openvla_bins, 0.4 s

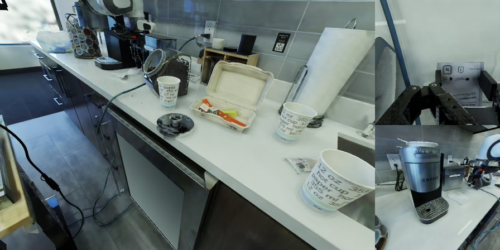R -236 -294 785, -3 78 62, -68 -47 56, 54. Camera 302, 9 -82 -56

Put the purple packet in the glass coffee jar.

129 116 54 144 150 116 41
